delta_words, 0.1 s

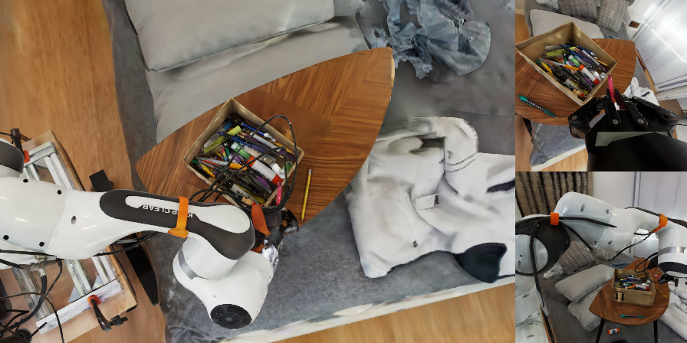R 43 1123 119, 26 73 63, 94 -33 0, 10. Camera 1290, 0 98 18, 100 0 0

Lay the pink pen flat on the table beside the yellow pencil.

R right 30 down 50 near 14 tipaway 11 cw 3 tipleft 8 close 9
